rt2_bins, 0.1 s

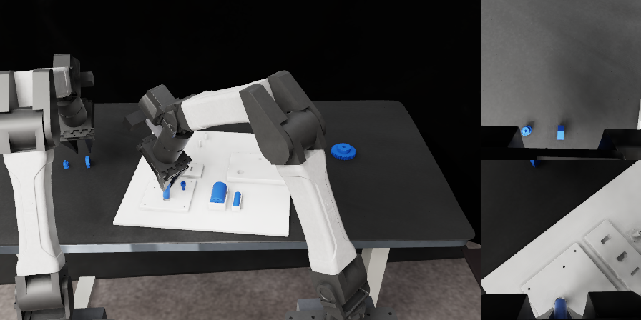R 350 79 56, 39 37 -84, 69 -73 0, 13. L 491 290 65, 52 4 -85, 8 -100 0, 28. Camera -542 -43 776, 81 -4 -59, -5 -100 0

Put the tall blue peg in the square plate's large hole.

0 128 128 128 128 128 128 255 131 128 123 128 126 128 160
